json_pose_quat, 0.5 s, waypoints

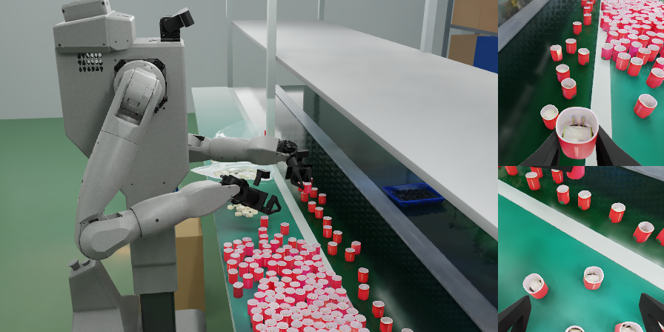R 408 -101 124, 69 48 -55, 59 -81 3, 89. L 574 43 126, 14 -92 -37, -99 -15 -1, 29. Camera 128 -1744 876, 12 93 -34, 99 -13 0
{"right": {"position": [0.408, -0.101, 0.124], "rotation": [0.135, -0.834, -0.277, -0.457], "gripper": 0.089}, "left": {"position": [0.574, 0.043, 0.126], "rotation": [0.364, 0.627, -0.540, 0.429], "gripper": 0.029}}

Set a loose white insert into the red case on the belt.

{"right": {"position": [0.395, -0.054, 0.124], "rotation": [0.172, -0.814, -0.365, -0.417]}, "left": {"position": [0.585, 0.116, 0.124], "rotation": [0.366, 0.625, -0.547, 0.420], "gripper": 0.018}}
